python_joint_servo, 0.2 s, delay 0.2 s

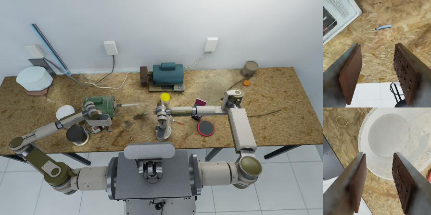R joints -14 84 -95 71 92 19, 322 -52 101, 9 -4 -100, 94 -33 10, 28. L joints 13 32 -117 -83 86 -56, 376 368 93, -8 0 -100, -6 -100 0, 34. Camera -100 -39 1272, 47 0 -88, -3 -100 -2
right.servo_j([-0.238, 1.470, -1.660, 1.241, 1.608, 0.327])
right.gripper.move(0.028)
left.servo_j([0.232, 0.560, -2.035, -1.442, 1.496, -0.975])
left.gripper.move(0.034)

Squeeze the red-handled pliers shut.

right.servo_j([-0.138, 1.207, -1.598, 1.409, 1.527, 0.188])
